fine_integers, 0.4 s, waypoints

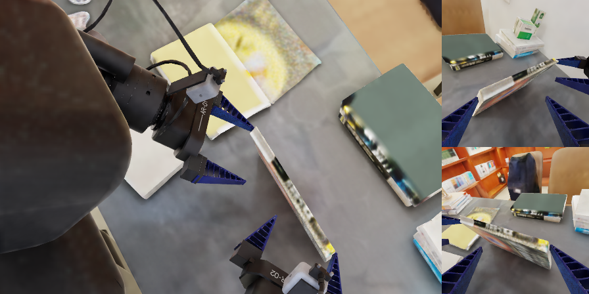R 312 -145 165, 77 53 -34, 49 -85 -21, 103. L 305 15 164, 62 -70 -37, -61 -72 34, 103. Camera 142 -196 975, 16 28 -95, 87 -50 0
31164,-14523,16457,-22173,-4225,-14441,10340,30521,1470,16378,21153,-5054,12050,10340

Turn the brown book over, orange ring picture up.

32145,-14000,18871,-23394,-3501,-11335,10340,31567,312,19176,22128,-3608,9335,10340
